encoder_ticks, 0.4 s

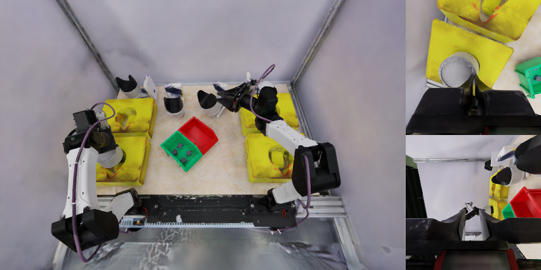R joints 12 88 56 31 -41 89, 393 -80 296, 59 80 -1, -2 0 -100, 35. L joints 19 60 59 -56 -4 0, 222 391 181, 49 24 -84, 36 -93 -6, 3. Camera -111 -23 857, 49 3 -87, 0 -100 -3
2186,3050,2680,2406,1577,3063,35,2260,2732,2724,1410,2004,2046,3

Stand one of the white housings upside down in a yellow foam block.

2186,3050,2680,2406,1577,3063,35,2246,2754,2746,1386,1991,2036,0
